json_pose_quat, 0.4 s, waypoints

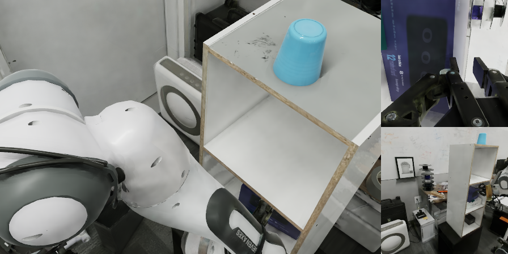R 644 -161 -103, 92 21 -33, 31 8 95, 26. Camera 197 -353 745, 43 46 -78, 73 -68 0
{"arm": {"position": [0.644, -0.161, -0.103], "rotation": [0.365, 0.505, 0.638, 0.452], "gripper": 0.026}}

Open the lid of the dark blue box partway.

{"arm": {"position": [0.648, -0.162, -0.109], "rotation": [0.363, 0.511, 0.635, 0.451], "gripper": 0.021}}
